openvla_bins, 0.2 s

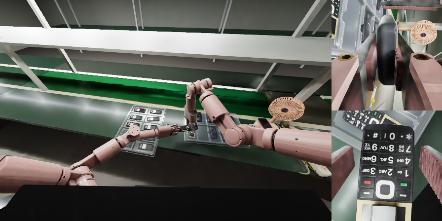R 170 112 766, 17 63 76, 38 67 -64, 61. L 120 120 747, 91 -7 41, 23 -74 -63, 13. Base. Camera 761, -1 -70 -71

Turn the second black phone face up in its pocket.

124 126 124 126 138 134 183 128 128 128 128 128 128 23 128 128 128
